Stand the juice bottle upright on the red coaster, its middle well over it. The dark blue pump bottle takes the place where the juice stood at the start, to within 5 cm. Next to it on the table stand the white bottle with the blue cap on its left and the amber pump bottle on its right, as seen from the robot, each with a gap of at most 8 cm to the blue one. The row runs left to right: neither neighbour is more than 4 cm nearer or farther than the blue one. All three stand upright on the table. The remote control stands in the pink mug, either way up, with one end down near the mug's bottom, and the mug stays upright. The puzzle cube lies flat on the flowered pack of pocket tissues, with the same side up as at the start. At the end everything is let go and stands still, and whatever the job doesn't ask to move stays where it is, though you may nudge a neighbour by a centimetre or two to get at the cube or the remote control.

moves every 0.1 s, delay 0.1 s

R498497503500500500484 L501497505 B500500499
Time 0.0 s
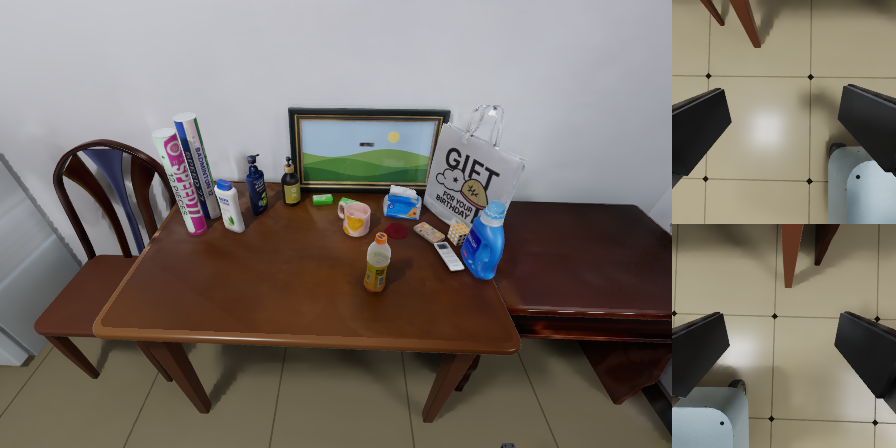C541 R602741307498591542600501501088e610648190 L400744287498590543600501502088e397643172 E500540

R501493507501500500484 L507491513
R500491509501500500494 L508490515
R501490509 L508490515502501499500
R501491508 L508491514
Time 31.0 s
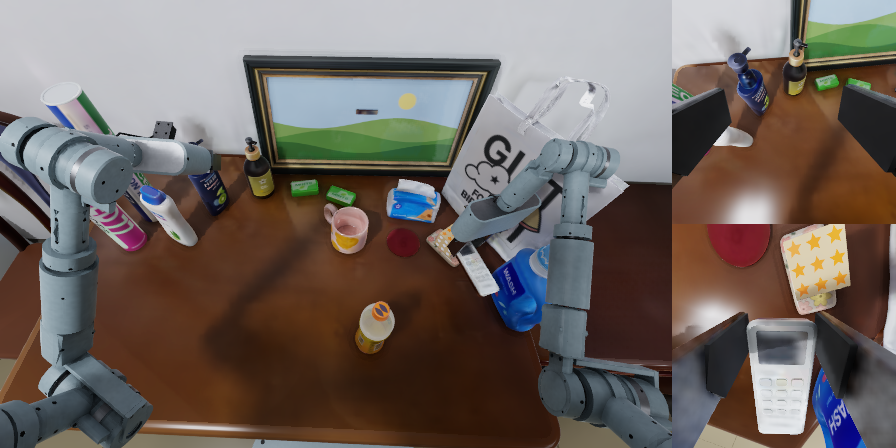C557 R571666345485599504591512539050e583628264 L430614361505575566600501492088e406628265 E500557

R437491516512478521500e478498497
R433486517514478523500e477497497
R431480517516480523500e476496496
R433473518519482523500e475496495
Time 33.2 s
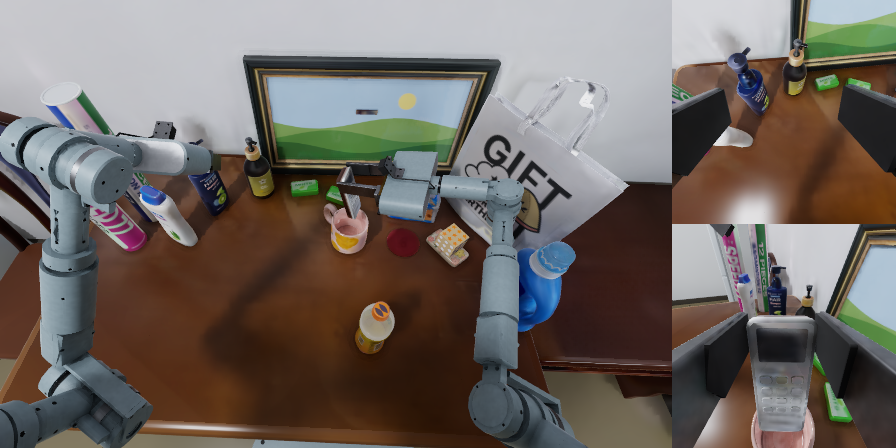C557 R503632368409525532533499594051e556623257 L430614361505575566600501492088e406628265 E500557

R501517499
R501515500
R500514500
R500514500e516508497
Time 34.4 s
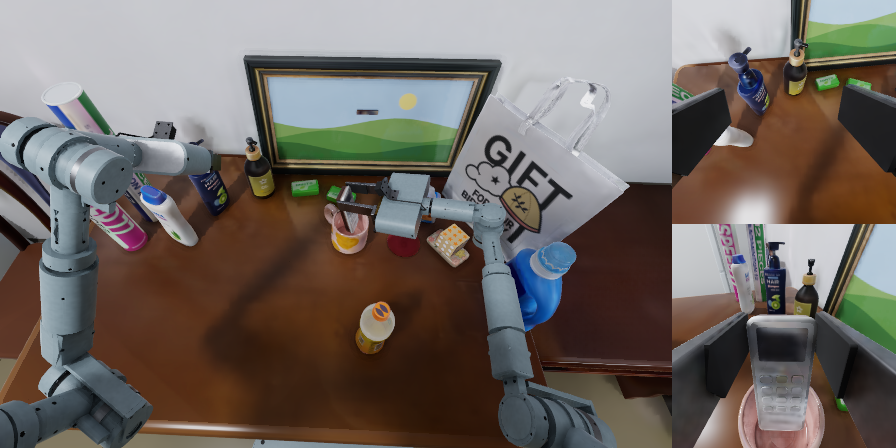C557 R503649368409525533534500594051e568629255 L430614361505575566600501492088e406628265 E500557

R501514500
R500514500
R501514500
R501514500
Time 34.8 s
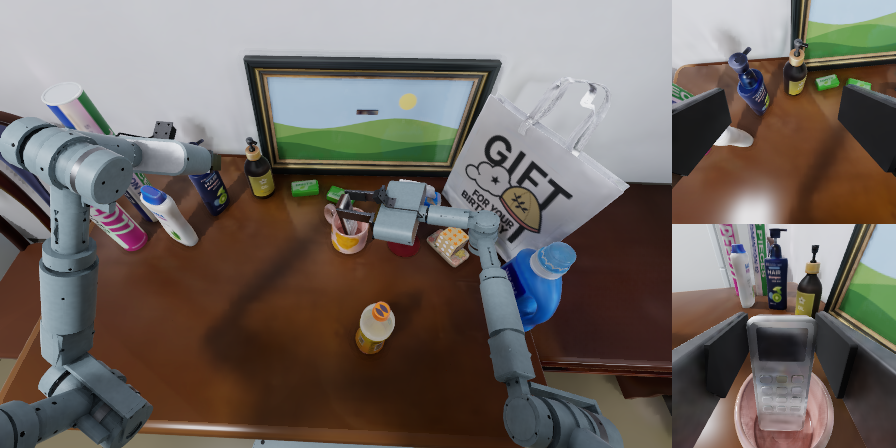C557 R502656367409526532533499595051e570630255 L430614361505575566600501492088e406628265 E500557

R500514500
R500513500e508502501
R500512500e509502501
R501511499
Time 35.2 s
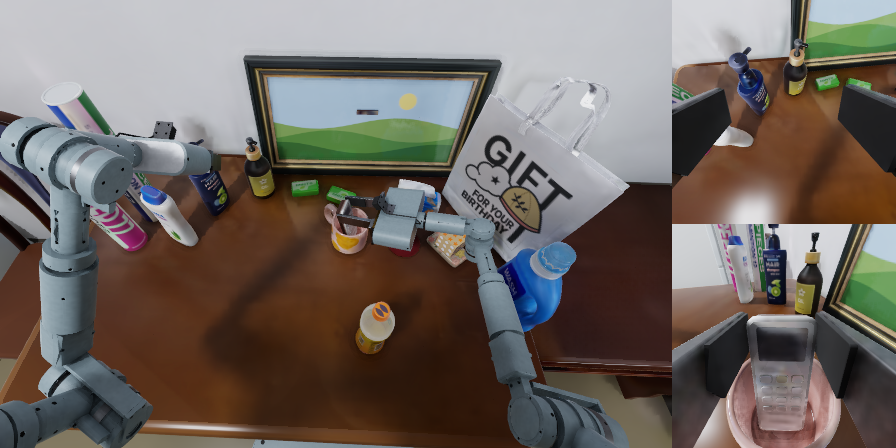C557 R503662367409526532533500594051e572631255 L430614361505575566600501492088e406628265 E500557

R501508500
R500506500
R500502500500500500517
R500500500500500501517
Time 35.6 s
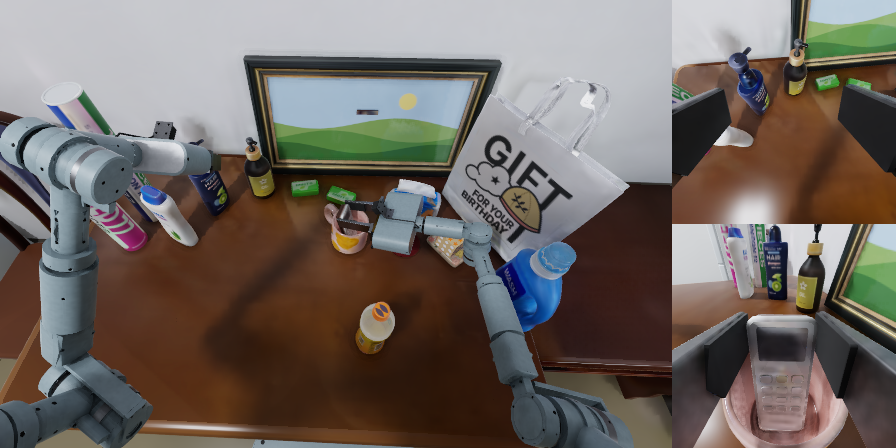C557 R503665367409526532533500594060e573631255 L430614361505575566600501492088e406628265 E500557

R500500500500500500507
hold
hold
hold
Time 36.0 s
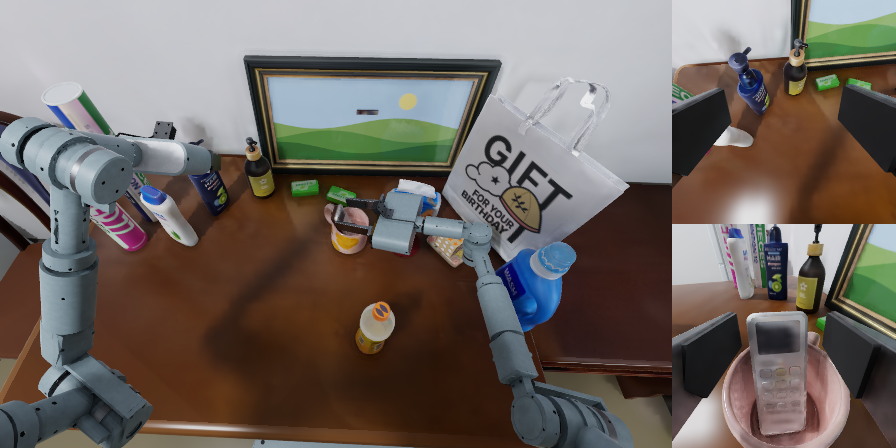C557 R503665367409525532533500594067e573631255 L430614361505575566600501492088e406628265 E500557

R500494500
R500488500
R501475500
R501464500
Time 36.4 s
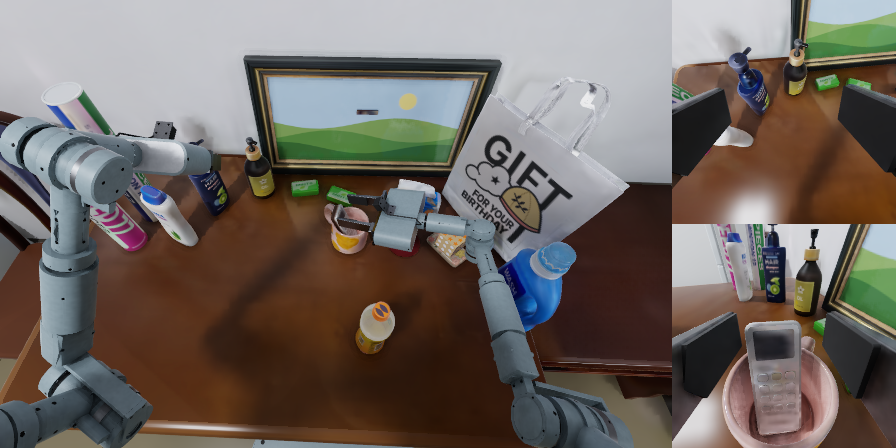C557 R504659367409526533534500594067e573631255 L430614361505575566600501492088e406628265 E500557

R501455500500500500520
R501452500500500500520
R501461501501500500507e505500502
R500471500e507501502
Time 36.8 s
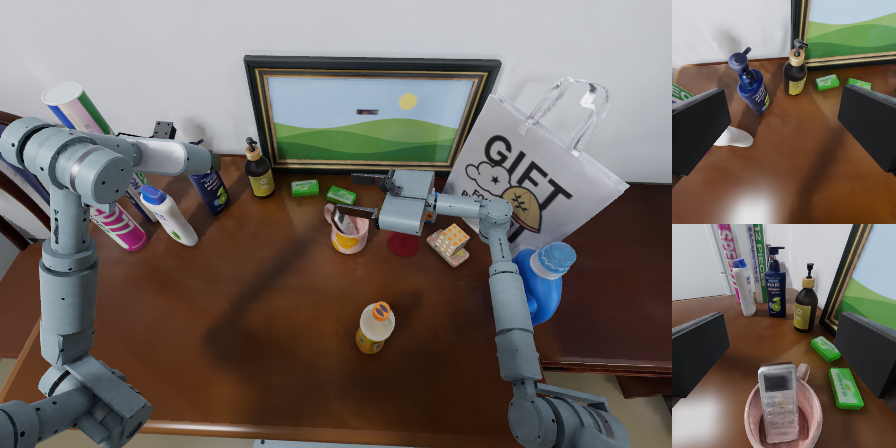C557 R503640367409525532533501594087e572631255 L430614361505575566600501492088e406628265 E500557

R501487500
R501497500
hold
hold
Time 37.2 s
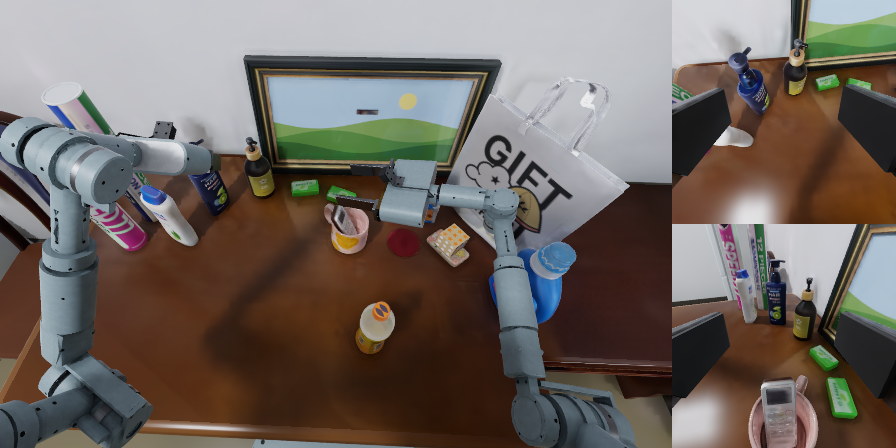C557 R503637367409525532533500594087e574631255 L430614361505575566600501492088e406628265 E500557

hold
R503497495500499499500e504501499
R511490481501495496500e514505498
R519483462502490492500e528508496
R525484441502486487500e540510493
R527491421501482482500e548510490
